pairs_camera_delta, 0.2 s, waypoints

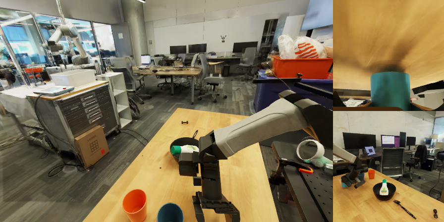R 131 331 336, 0 97 -23, 100 -2 -9, 60. Camera 519, -6 -90 -43

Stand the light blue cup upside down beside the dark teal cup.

position x=-4 y=+2 z=+2 rotation rx=-2.8 ry=+0.8 rz=+1.0 grip=-7
